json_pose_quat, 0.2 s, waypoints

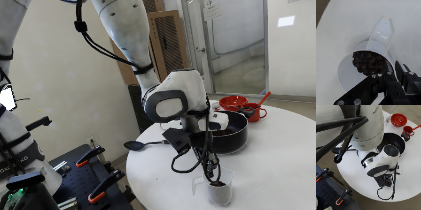R 440 -234 67, -3 -9 -99, 35 93 -10, 13. Camera 133 -522 474, 51 80 -32, 77 -59 -24
{"arm": {"position": [0.440, -0.234, 0.067], "rotation": [0.008, -0.178, -0.983, 0.050], "gripper": 0.013}}

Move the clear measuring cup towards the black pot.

{"arm": {"position": [0.445, -0.237, 0.058], "rotation": [0.009, -0.183, -0.982, 0.044], "gripper": 0.000}}
